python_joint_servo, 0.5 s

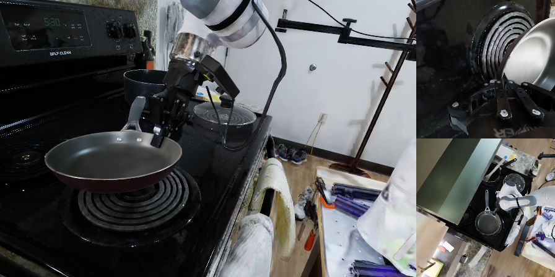R joints -37 6 42 -135 44 139 -17, 520 127 63, 9 51 -85, 17 84 52, 5. Camera 300 523 300, 25 -86 -44, -94 -33 12
arm.servo_j([-0.646, 0.102, 0.726, -2.358, 0.769, 2.430, -0.300])
arm.gripper.move(0.005)

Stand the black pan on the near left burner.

arm.servo_j([-0.657, 0.072, 0.732, -2.417, 0.836, 2.438, -0.398])
arm.gripper.move(0.000)
